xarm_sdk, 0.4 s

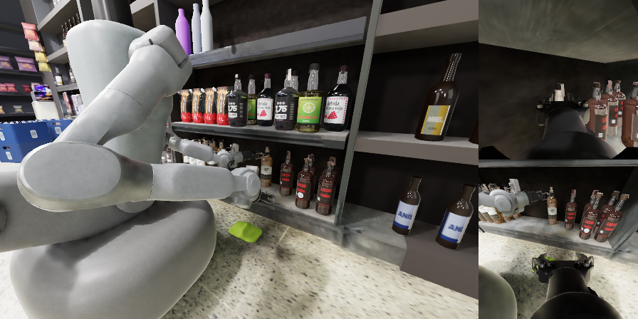R 300 -342 127, 78 20 -59, 27 -96 3, 97. L 694 -182 231, 87 -50 2, -50 -87 1, 47. Camera -320 -655 517, 79 54 -29, 56 -83 0
right.set_servo_cartesian([299.8, -342.5, 127.4, 177.1, -53.6, 18.0])
right.set_gripper_position(850)
left.set_servo_cartesian([694.4, -181.7, 231.2, 16.9, -88.7, 133.0])
left.set_gripper_position(418)

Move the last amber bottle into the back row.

left.set_servo_cartesian([704.1, -185.6, 232.1, 5.2, -89.1, 144.6])
left.set_gripper_position(29)
